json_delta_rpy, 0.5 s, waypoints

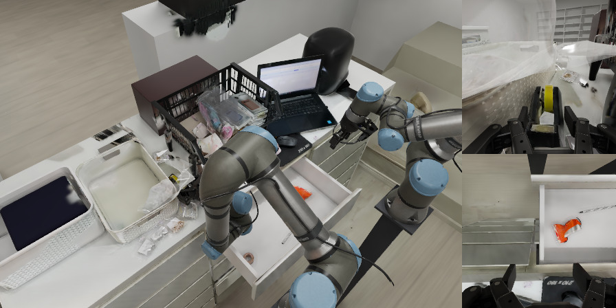R 345 -301 542, 14 0 -99, 0 100 0, 84. L 642 318 479, 90 32 -28, 33 -94 -4, 58. Camera -67 642 1538, 50 -42 -76, -65 -76 0

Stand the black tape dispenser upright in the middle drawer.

{"right": {"position": {"x": 0.0, "y": 0.0, "z": -0.1}, "rotation": {"roll": -0.1, "pitch": 0.0, "yaw": 0.0}}, "left": {"position": {"x": 0.5, "y": 0.7, "z": 1.6}, "rotation": {"roll": 0.2, "pitch": -0.3, "yaw": 0.0}, "grip": 0.20}}
